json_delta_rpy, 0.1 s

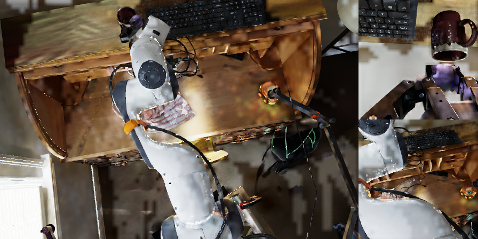R 795 -203 562, 76 -24 -60, 29 96 -2, 29. Camera 291 -42 1385, 19 -12 -98, -54 -84 0

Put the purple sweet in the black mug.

{"arm": {"position": {"x": 2.7, "y": 5.5, "z": -0.1}, "rotation": {"roll": 0.2, "pitch": 0.1, "yaw": 0.7}, "grip": 0.00}}
